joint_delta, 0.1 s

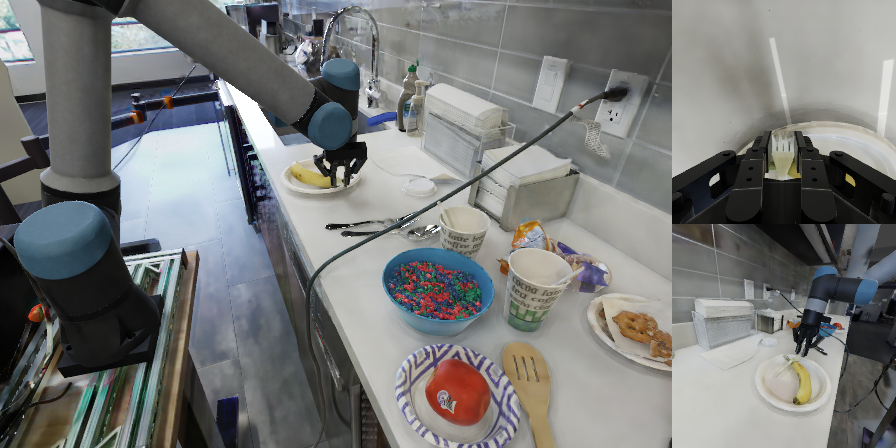R joints -167 -71 114 -137 -75 108, 484 316 47, 2 27 -96, -100 7 0, 20. Camera 308 -531 490, 15 82 -55, 98 -21 -4

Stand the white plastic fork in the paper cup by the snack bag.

R500476486538497496480
